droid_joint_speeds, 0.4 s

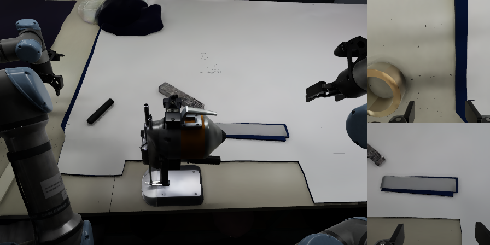R joints -72 -54 -112 -77 83 15, 379 -451 419, 47 2 -88, 2 -100 -1, 88. L joints -70 -131 -64 -81 95 24, 720 539 112, -14 4 -99, -9 -100 -3, 66. Camera -120 -1 896, 65 -6 -76, -4 -100 5

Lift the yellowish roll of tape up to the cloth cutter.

[0.00, 0.00, 0.00, 0.00, 0.00, 0.00, 0.00, 0.14, 0.02, -0.09, 0.17, -0.09, -0.01, 0.36]
